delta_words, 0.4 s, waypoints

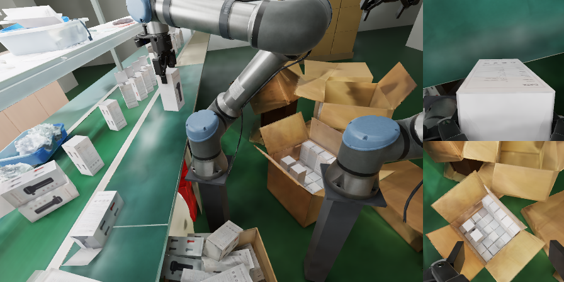R 560 151 809, 13 87 48, 96 2 -28, 87. L -211 273 829, -5 100 1, 28 1 96, 74. Camera 1326, -8 59 80, 99 13 0

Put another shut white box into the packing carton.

R open 1 L right 65 down 33 away 75 tipnear 1 cw 24 tipright 1 close 1
